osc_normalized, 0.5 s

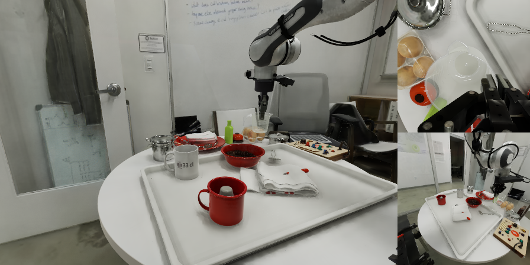R 769 -167 158, 7 -5 -100, -77 63 -9, 4. Camera 134 490 327, 85 -46 -26, -48 -88 -2

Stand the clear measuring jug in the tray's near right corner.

[-0.003, 0.001, 0.004, 0.000, 0.000, 0.000, 1.00]
